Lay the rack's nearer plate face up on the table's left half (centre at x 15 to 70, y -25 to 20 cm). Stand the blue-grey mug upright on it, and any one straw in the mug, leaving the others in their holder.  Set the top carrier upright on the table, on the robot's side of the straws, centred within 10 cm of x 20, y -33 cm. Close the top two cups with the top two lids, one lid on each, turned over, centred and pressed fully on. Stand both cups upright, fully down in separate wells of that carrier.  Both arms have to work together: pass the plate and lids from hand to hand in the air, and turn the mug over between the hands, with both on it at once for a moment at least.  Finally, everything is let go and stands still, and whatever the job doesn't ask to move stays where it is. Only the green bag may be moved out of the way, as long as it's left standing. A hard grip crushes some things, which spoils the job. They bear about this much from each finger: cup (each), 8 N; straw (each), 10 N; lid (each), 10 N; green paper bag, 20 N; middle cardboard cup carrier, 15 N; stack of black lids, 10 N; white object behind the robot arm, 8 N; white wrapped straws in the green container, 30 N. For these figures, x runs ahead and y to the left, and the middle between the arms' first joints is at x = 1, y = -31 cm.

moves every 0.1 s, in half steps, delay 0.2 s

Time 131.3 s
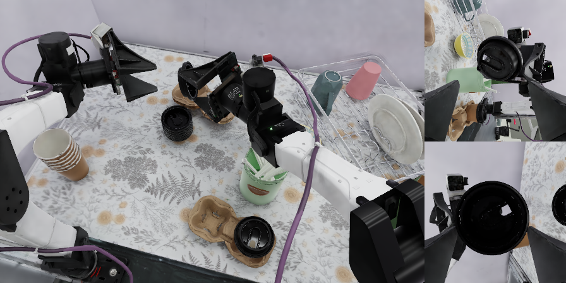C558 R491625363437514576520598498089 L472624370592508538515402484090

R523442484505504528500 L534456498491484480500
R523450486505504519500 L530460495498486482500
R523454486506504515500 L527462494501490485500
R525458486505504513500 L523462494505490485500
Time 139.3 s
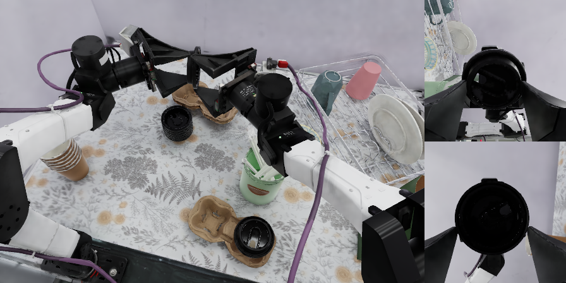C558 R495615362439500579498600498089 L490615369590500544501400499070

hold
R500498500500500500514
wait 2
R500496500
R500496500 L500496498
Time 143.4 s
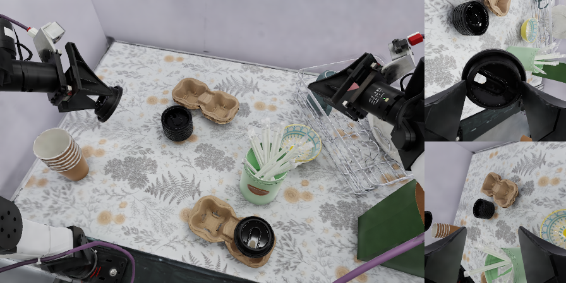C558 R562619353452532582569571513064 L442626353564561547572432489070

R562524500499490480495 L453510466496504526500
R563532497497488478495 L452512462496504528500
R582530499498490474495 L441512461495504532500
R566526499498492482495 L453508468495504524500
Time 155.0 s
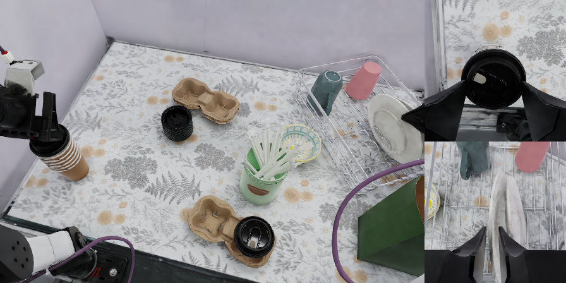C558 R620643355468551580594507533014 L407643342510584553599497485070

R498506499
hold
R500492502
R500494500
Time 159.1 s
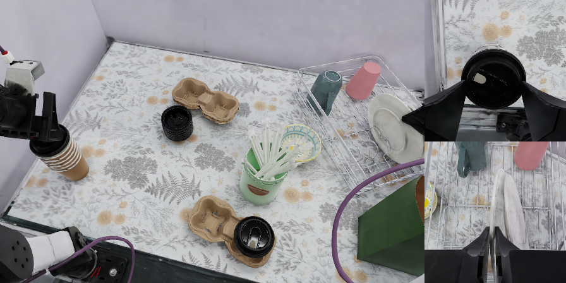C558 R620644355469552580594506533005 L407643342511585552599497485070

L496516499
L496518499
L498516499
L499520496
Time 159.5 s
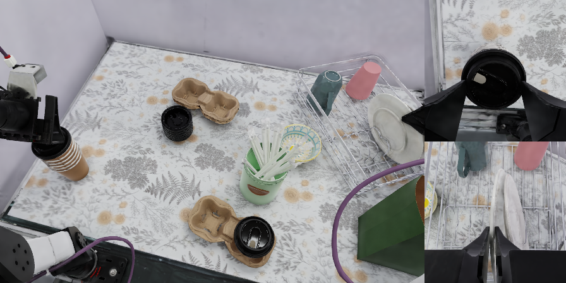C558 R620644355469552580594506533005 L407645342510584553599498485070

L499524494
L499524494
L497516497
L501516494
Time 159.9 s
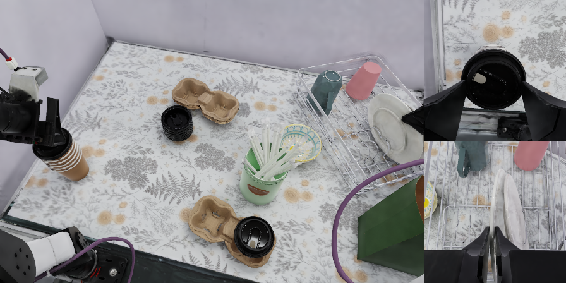C558 R620644355469552580594506533005 L407646342509583555599499485070

L500516492493500498500
L500516492493500498500
L500516492493500498500
L500516492493500498500
L502514491493500498500
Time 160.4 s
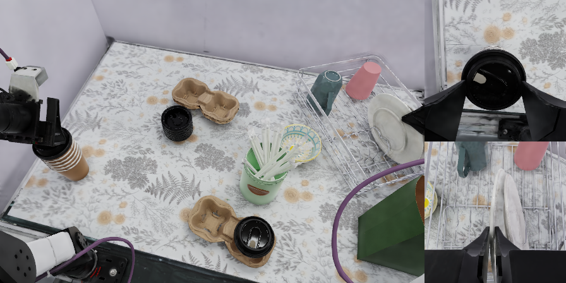C558 R620644355469552580594506533005 L407646342509583555599499485070

L502514491493500498500
L500514490493500498500
L500514490493500498500
L500514490493500498500
L502514489493500498500
L502514489493500498500
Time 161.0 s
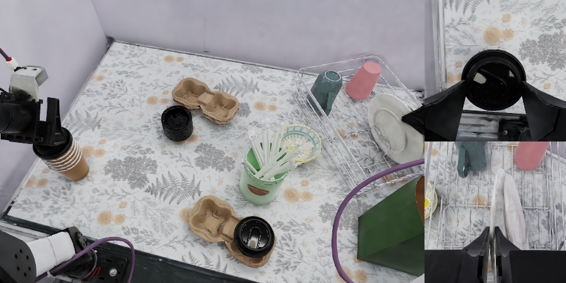C558 R620644355469552580594506533005 L407647342510583556599499485070

R498494499 L500510490493500498500
R496488499 L500504490493500498500
R493476498 L500496490491500498500
R491464498 L500486492491500498500
R489448496502498500496 L500468492492500500500
R485436495 L500452492494500499500
R480416493510496500496 L500426492
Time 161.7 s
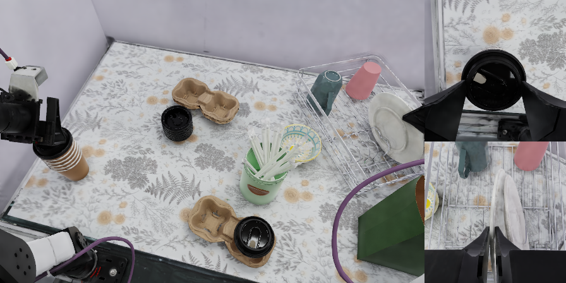C558 R620642355469552580594507532005 L407646342510584554599497485070

R475400491516494500496 L499404494
R471394492521492501496 L499388494
R477392497525490500496 L502384491
R484410502524492498495 L503402487
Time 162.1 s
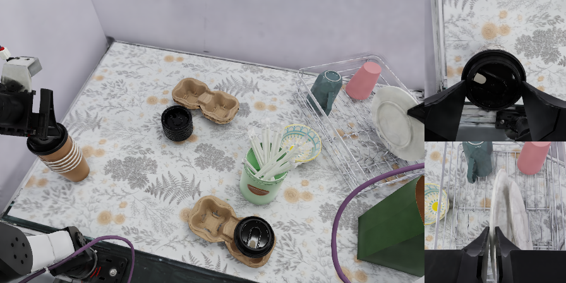C558 R617632353467549580594511532006 L407636342511584552599497485070

R493424506522494497495 L503422485
R515444513521498485496 L505452485
R538450522526502471496 L504470489
R550454527528504462496 L501478494
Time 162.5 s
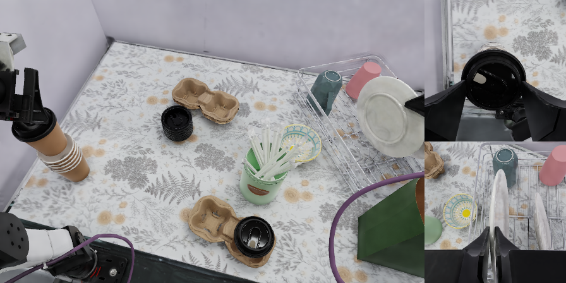C558 R608624350455543578589526537005 L407625341511585552599496485070

R552460529528506461496 L498478499
R554460528528506461496 L497476503507500504500
R554460530528506461496 L495474505507500504500
R554462528528506461496 L495478505507500504500
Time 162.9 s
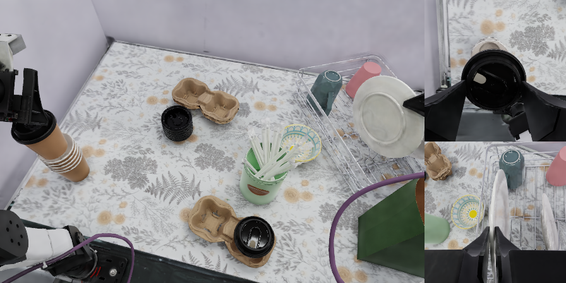C558 R608623349454542578589527537005 L408625340512586550599495485070

R548470528524506463496 L497484503505500505500
R543482525521506468496 L498496500
R538486520515506476496
R528490516512504483496
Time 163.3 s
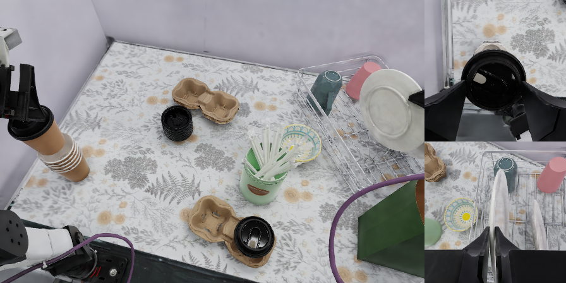C558 R610620351458541581591516539005 L407623340510584553599497485070

R521492509508504490496
R512494507505502495496
R505498503
hold
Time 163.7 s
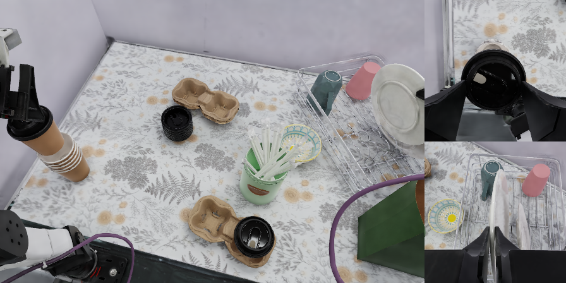C558 R614619353463540584592507537005 L407623340510585552599497485070

hold
hold
hold
hold
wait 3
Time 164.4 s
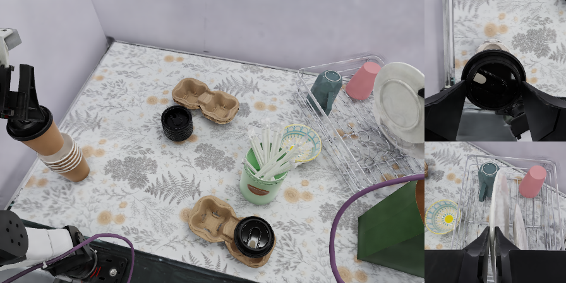C558 R614618353463540584593506537005 L407622340510584553599498485070

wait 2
R480494501506496499496 L514498497500506502500
R463486501514494497496 L527496492503514503500
R437470505525488492496 L555492489503522505500
R417456507532486488496 L577490486503530505500
R411448515534482488496 L581494487501528506500
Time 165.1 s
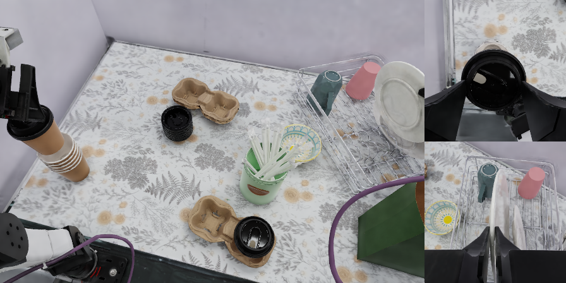C558 R613618352464537585593503538005 L409621340510584554598500481070

R412442521536482485496 L581498487497524505500
R422442525536486485496 L579504487495520503500
R424446526536488485496 L582504489495518503500
R444462524526492490496 L557506488494508501500
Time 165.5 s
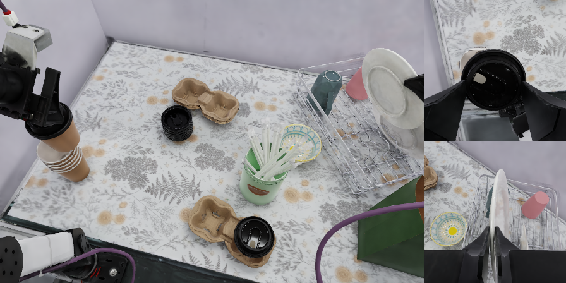C558 R600609354459526587589490545005 L423618339517582555592506462070

R448458525526494488496 L555504489494506501500
R451454526527496485496 L557504488494506501500
R441450528529496483496 L573504489494512501500
R448458525525498484496 L560504492496508501500
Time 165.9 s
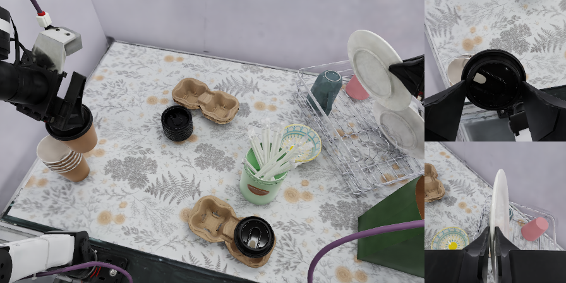C558 R590602356453518587585481550005 L434618337521583552588508453070

R448452525527500483496 L556502493496506501500
R451448528530502480496 L558502494497506503500
R444438534534502478496 L574502493497512503500
R456444529532504478496 L561502498496508501500
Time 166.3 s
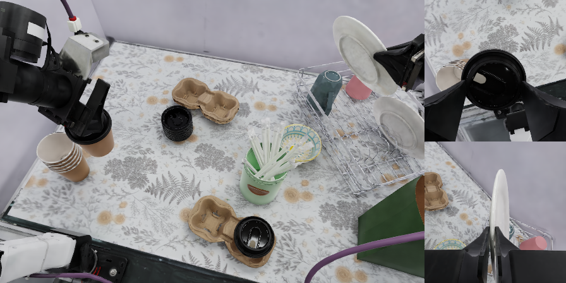C558 R580597358449513585581473553005 L444618334525584549582509443070

R452434530534504478496 L559500498498506500500
R452426532539504474496 L561500498500506500500
R442418534543504471496 L578498492500512500500
R452430532539504474496 L565498497500508498500
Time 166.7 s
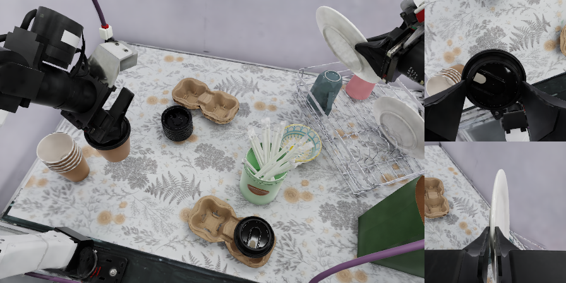C558 R571593360446510583576464554005 L454620332528585544576509435070

R449442535537504475496 L563502497500508498500
R448456541537506473496 L566504492500508498500
R437460548538506470496 L582506482500514498500
R453466546533508476496 L565506489500510498500
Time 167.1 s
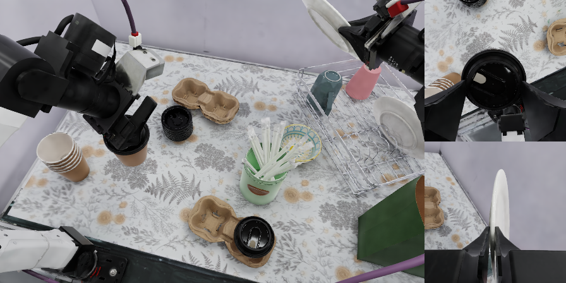C558 R560586361441505581569450553005 L464620329532586541568509428070

R450478547535506473496 L563510489500510498500
R450490549535508473496 L567512486500510498500
R438494552538508468496 L579518477498516499500
R425508549537504466496 L585528469496520499500
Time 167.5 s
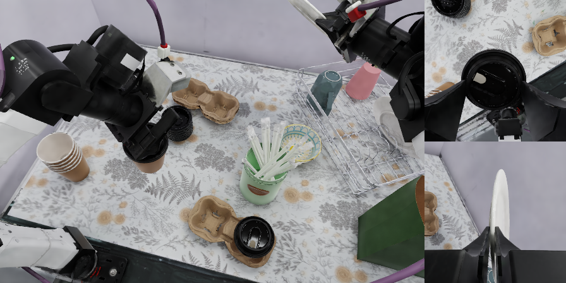C558 R549584363438503578561438550005 L474622325536586537560509421070

R422520545539502466496 L581534468493520498500
R428526544539504466496 L578538465493520498500
R436538542539504464496 L575546460493522498500
R436554542534504463496 L574552456491524498500
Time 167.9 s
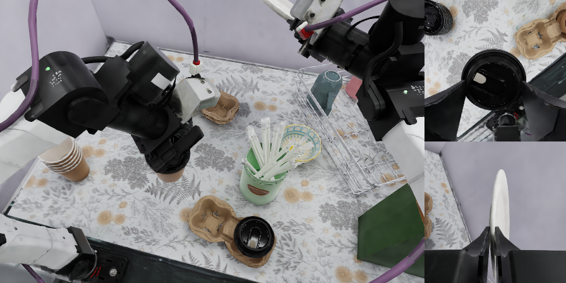C558 R535586365433503574548426546005 L485625320541586531548508413070

R434566542532504463496 L571556454491524496500
R456554539526506471496 L556542466491518496500
R451552536526506471496 L552544467492520494500
R449546535528504469496 L549548466492522494500
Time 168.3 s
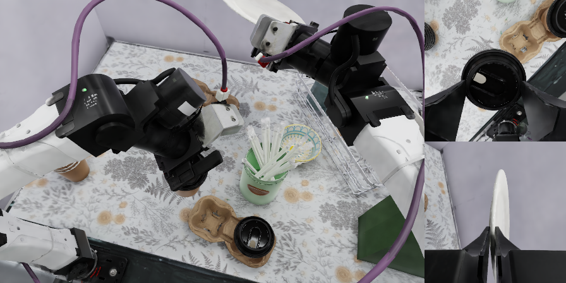C558 R524593367429506570534416541005 L494631313545586523536506407070

R442546532529502468496 L548556460490526494500
R448544531526502471496 L541544464492524494500
R452536530523502474496 L535534473494522491500
R460524532521504476496 L528530479496520491500
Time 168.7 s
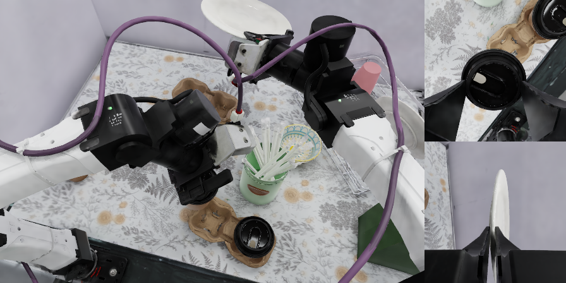C558 R516599368427510567522410538005 L499639309548586516528503404070

R464514531522504478496 L524530478496520493500
R466506529520504481496 L520524479496518493500
R471498525521504483496 L518516479496516493500
R475492524519506485496 L514512482496514493500
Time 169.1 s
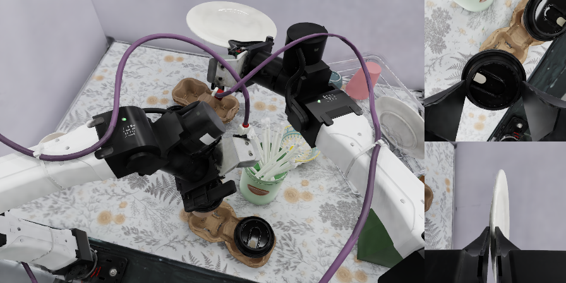C558 R510604369426515565513408536005 L501644307550586511521501402070

R477492526520506487496 L512512483496514493500
R477494526518506488496 L510512483497514495500
R477498526516506488496 L510514483497514495500
R479502524516506488496 L510512483497512495500
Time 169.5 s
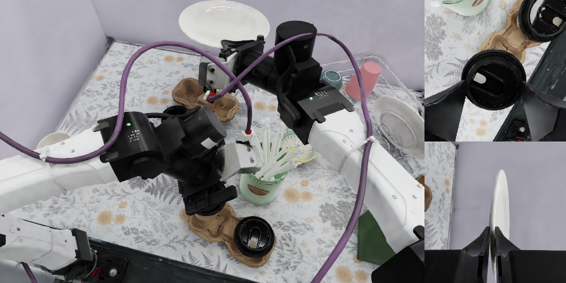C558 R507604369425516564508406533005 L502646306552585508516500401070

R485500524514506490496 L509508486497508495500
R489498523515508492496 L507504486497506497500
R493494524515508494496 L505500486497506497500
R493492522515508494496 L503500487495506497500
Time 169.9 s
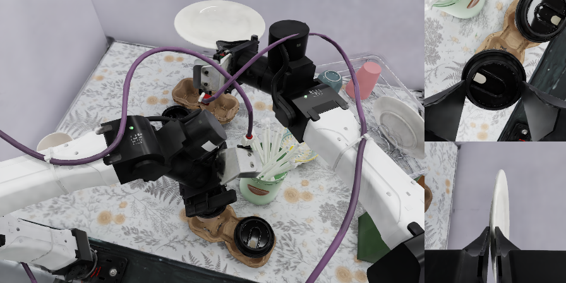C558 R506605369425519563505406534005 L503647306553584507513500401070

R493490522516508496496 L503500487495504497500
R493490522516508496496 L503500487495504497500
R494490520514508497496 L502500489
R495486515512506499496 L502502491
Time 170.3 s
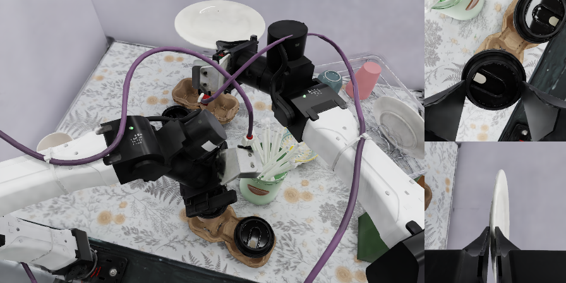C558 R505605370426519564504405532005 L503647305554584506512499401070

R500482510511504502496 L501502496
R501478504509502502496
R502480501507500502496
R501488498
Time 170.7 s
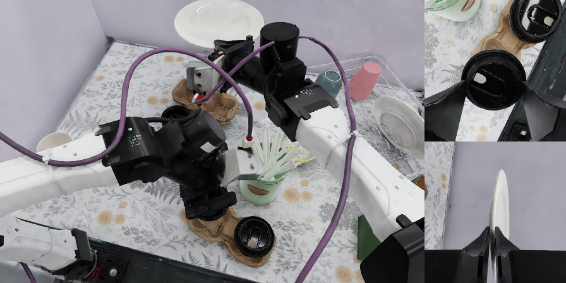C558 R505605372428517567503404528005 L503647304555584504511497401070

R500496498
R501502496
R501504496
R501504496
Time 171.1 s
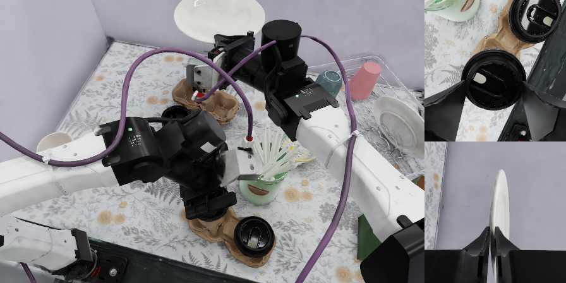C558 R505604373428515567504404526005 L503647304555584504511497401070

R501504496
R501504498
R501504498
R499504496
R499504496
R499504496
R501504498
R501504498
R501504498 L508500498
R500504498 L515498494502498500500
R499502496 L518512496
L516526498501500498500
L511542504
L506550507
L508542506
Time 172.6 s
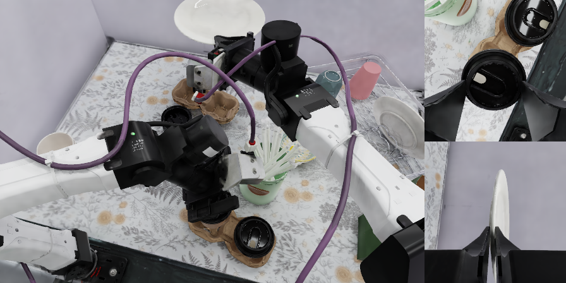C558 R505604373428516567504404527005 L505650303555583503509497400070

L510536508
L510530508
L508526506
L508518506501496498500
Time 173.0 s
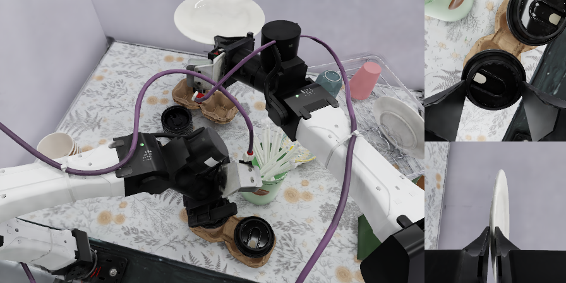C558 R504604373428516567504404527005 L504658303554584503509497400070

L508514506
L507510504
L505512505
L503512503
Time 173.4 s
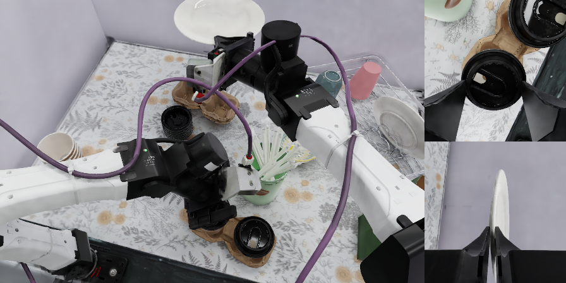C558 R504604373428516567504404527005 L505660303555583503509497400070

L503510503
L503508503
L501506504
L505506505
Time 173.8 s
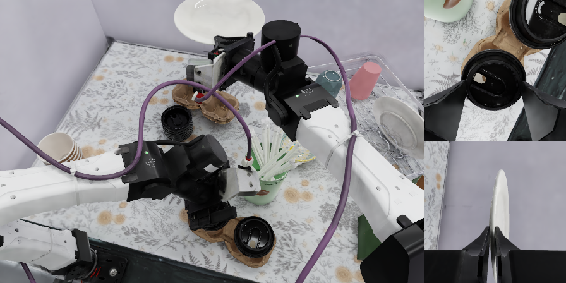C558 R504604373428516567504404527005 L505661303555583503509498400070

L510504506
L504504509
L499504513
L494504510
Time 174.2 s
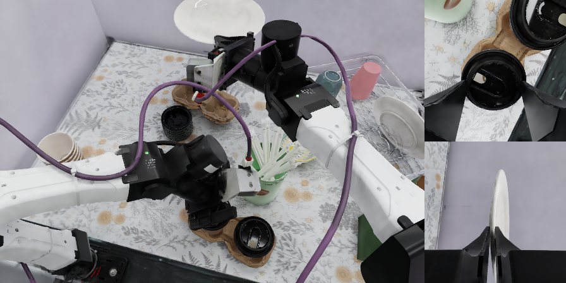C558 R505604372428516567504404527005 L505662303556583503509498400070

R500504502 L490504502
R500504502 L493504496
L496502493
L507498494
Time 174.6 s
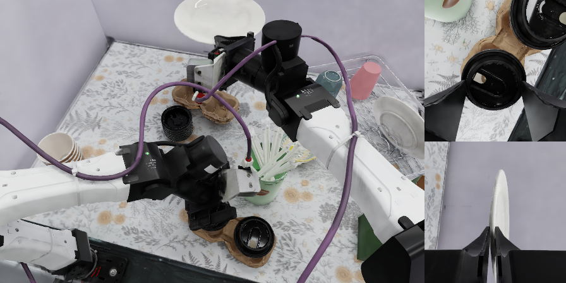C558 R505604372428516567504404527005 L504663303555584503510497400070

L512496497
L514498505
L513498513
L508498517
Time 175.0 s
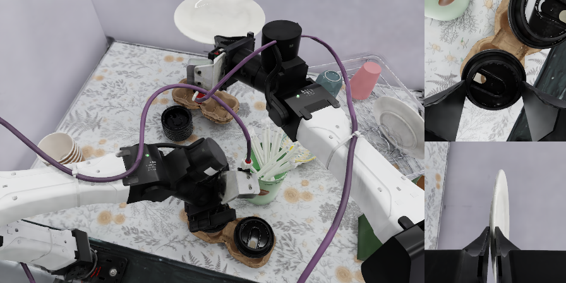C558 R505604372428516567504404527005 L504663302555583503509497400070

L501498520
L503498512
L501500506
L503500503502498501518
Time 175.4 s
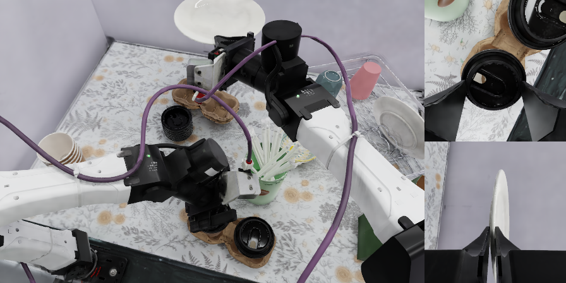C558 R505604372428516567504404527005 L505663302555583503510497401070

L501500506502498501518
L501502506502498501514
L502500508
L502502508
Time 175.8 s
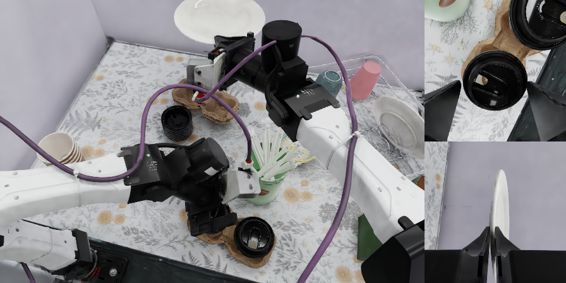C558 R505604372428516567504404527005 L505663302555583503510497401087

L502500508
L501500506
L501500506
L501500506
L503500503
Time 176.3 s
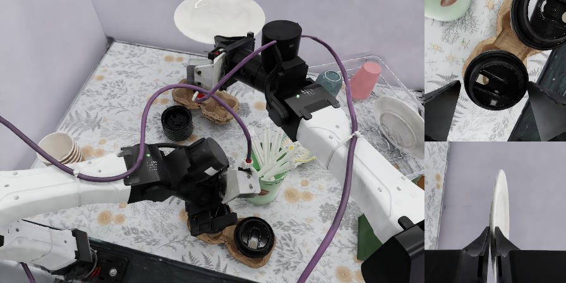C558 R505604372428516567504404527005 L505663303555584504510498401087

hold
L502480500
L502462501
L500426498497494495500
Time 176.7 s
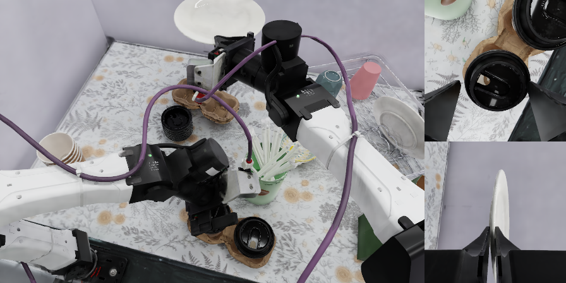C558 R505604372428516567504404527005 L505664303554584504511498401087

L492400494494488493500
L485422489493488496500
L478452487494492499500
L474482488495494503500
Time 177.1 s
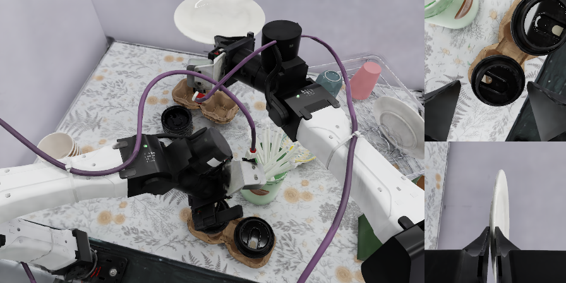C558 R505604372428516567504404527005 L508652304558581506513498401087

L479496489495496505500
L486494493
L488492495
L491490496
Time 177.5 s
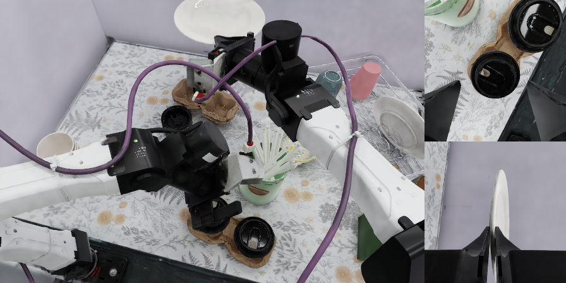C558 R505604372428516567504404527005 L506651303557582506515496401087

L495490497
L498490499
L502494500
hold
